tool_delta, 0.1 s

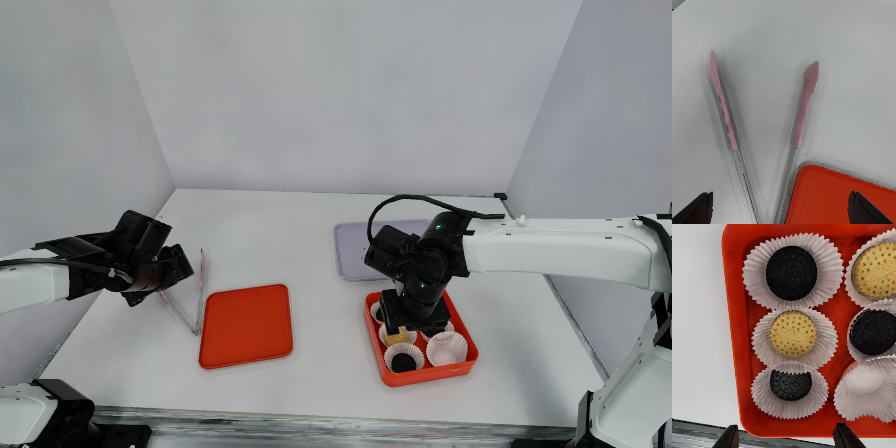R 133 542 349, -4 99 14, 99 1 15, 56. L -341 527 457, -11 76 64, 86 -25 45, 79. Camera 655, 1 64 76, 100 -1 0

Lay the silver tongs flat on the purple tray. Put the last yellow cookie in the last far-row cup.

R537521496498498498499 L470492510516509507493
